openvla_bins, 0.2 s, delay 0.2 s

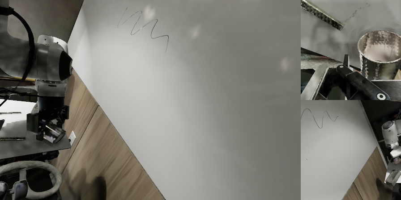R -386 132 465, -20 96 19, 12 -17 98, 77. Camera 509, 54 -81 -25

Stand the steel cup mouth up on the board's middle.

128 128 128 128 128 128 223
